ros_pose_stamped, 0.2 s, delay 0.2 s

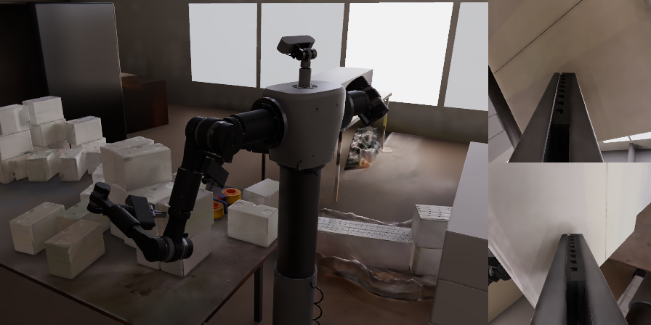R 405 154 283, -32 67 -67, 0 -71 -70, 0. L 366 399 273, -5 -92 -38, 86 -23 45, 0. Camera -1026 1155 1064, 72 -61 -34, -65 -76 0
right_pose: {position: {x: 0.4053, y: 0.1536, z: 0.2832}, orientation: {x: -0.912, y: -0.060, z: 0.151, w: 0.375}}
right_gripper: {position: 0.0000}
left_pose: {position: {x: 0.3660, y: 0.3994, z: 0.2733}, orientation: {x: 0.727, y: 0.404, z: -0.294, w: 0.471}}
left_gripper: {position: 0.0000}

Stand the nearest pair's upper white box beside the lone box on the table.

right_pose: {position: {x: 0.3835, y: 0.1429, z: 0.3088}, orientation: {x: -0.901, y: -0.059, z: 0.156, w: 0.401}}
left_pose: {position: {x: 0.3526, y: 0.3884, z: 0.3016}, orientation: {x: 0.740, y: 0.380, z: -0.313, w: 0.458}}
